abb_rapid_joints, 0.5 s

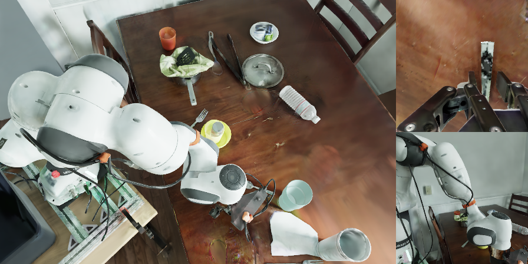R joints -72 32 11 -127 -13 159 -146, 275 -462 16, 1 0 -100, -99 -12 -1, 32. Camera 46 -565 1088, 31 31 -90, 72 -70 0
MoveAbsJ [-72.0,32.4,11.5,-127.4,-12.7,158.5,-145.7], vmax, fine, tool0;
g_MoveTo 32.1;

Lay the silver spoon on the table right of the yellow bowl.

MoveAbsJ [-71.9,32.0,11.4,-127.8,-12.8,158.4,-145.6], vmax, fine, tool0;
g_MoveTo 32.3;
